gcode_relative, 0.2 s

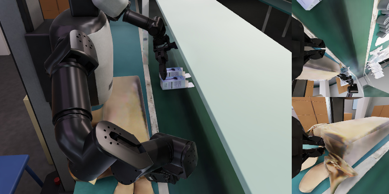R 149 -257 78, -59 51 -63, 53 -35 -78, 3. L 361 302 149, 1 -78 -62, -47 -55 69, 3. Camera 181 -809 818, 6 81 -58, 100 -7 0

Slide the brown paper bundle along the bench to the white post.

T1 G91 G1 X-0.2 Y-2.5 Z-2.6 A1.5 B-0.8 C1.4 S3.3
T2 G91 G1 X0.0 Y0.0 Z0.0 A0.0 B0.0 C0.0 S3.3
